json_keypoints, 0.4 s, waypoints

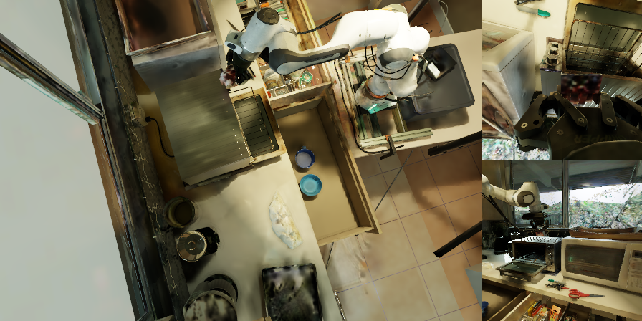R 727 -51 580, 39 9 -92, -24 97 -1, 63. Camera 796 507 1773, -3 -18 -98, -98 19 0
{"arm": {"points": [680.7, -61.0, 689.9, 736.9, -90.9, 580.1, 717.0, -10.6, 579.3]}}

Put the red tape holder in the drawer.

{"arm": {"points": [564.6, 71.5, 683.5, 614.9, 68.5, 572.5, 597.3, 106.7, 571.5]}}
